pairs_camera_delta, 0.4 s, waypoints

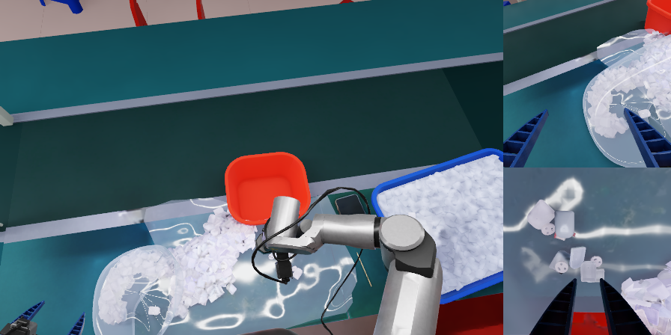R 72 249 1068, 0 42 91, -99 15 -7, 30. L -465 355 837, 18 -48 86, 97 24 -7, 102. Camera 1115, 0 -43 -90

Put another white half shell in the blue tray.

R: position x=+0 y=+8 z=+15 rotation rx=-0.3 ry=+0.0 rz=-0.1 grip=+1
